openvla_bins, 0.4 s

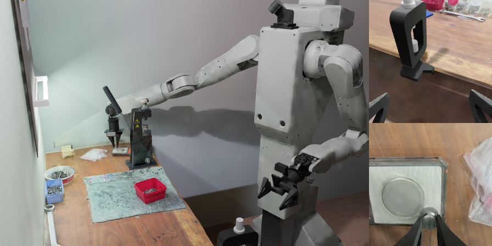R -393 129 2124, 5 98 20, -100 6 0, 16. L 304 277 1314, -70 57 -44, -66 -27 70, 89. Base. Head -58 50. Camera 886, 0 -94 -34

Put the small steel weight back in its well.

128 129 127 128 128 128 33 128 128 128 128 128 128 252 128 128 128 128 128
